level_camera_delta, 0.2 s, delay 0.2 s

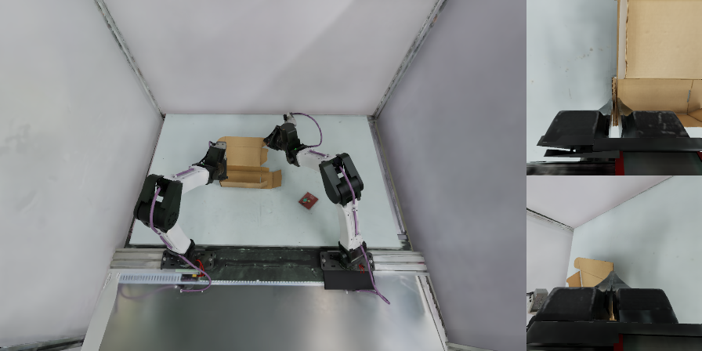R 5 875 697, -47 40 79, 76 63 13, 1. L -200 939 553, 1 78 62, 100 1 -4, 8. Camera 985, -1 87 50, 100 1 0

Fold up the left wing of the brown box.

R487491498497517441499 L499500501500500500493
